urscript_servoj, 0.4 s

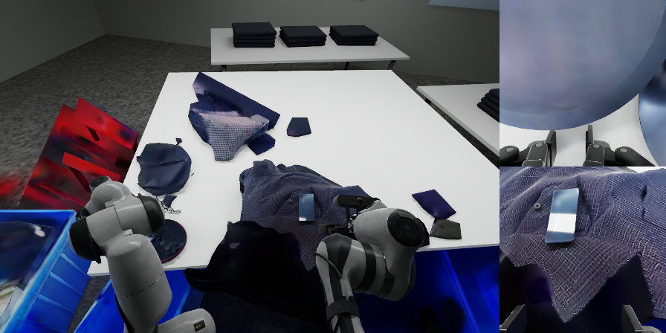R joints -5 -63 -6 -160 1 123 -10, 348 -261 395, 46 3 -89, 1 -100 -3, 89. L joints 31 41 12 -101 -12 141 81, 490 651 15, 0 1 -100, -54 -84 -1, 29. Camera -61 8 1096, 69 5 -72, 9 -100 2
servoj([-0.0864, -1.0935, -0.1114, -2.7888, 0.0107, 2.1540, -0.1748]) # right
rq_move(1) # right
servoj([0.5331, 0.7118, 0.2146, -1.7690, -0.2025, 2.4664, 1.4199]) # left
rq_move(173) # left

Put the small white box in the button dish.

rq_move(0) # right
servoj([0.5314, 0.6975, 0.2150, -1.7930, -0.2019, 2.4784, 1.4238]) # left
rq_move(255) # left
